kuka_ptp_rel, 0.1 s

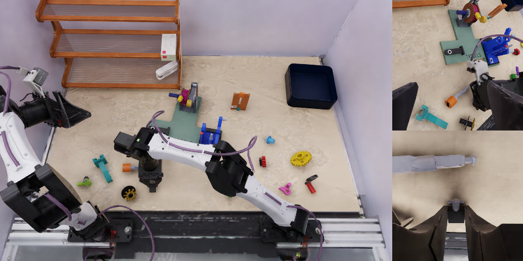R joints 67 146 130 -73 1 64, 161 152 17, 2 1 -100, 5 -100 -1, 21. L joints 39 82 78 -67 67 38, 295 350 267, 67 -64 -38, -44 -75 49, 89. Camera -154 12 966, 48 -1 -88, 0 -100 1

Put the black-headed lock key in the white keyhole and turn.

R: PTP_REL {A1 -0.03, A2 0.13, A3 0.12, A4 -0.09, A5 0.02, A6 -0.03}
R: GRIP(0.0)
L: GRIP(89.6)
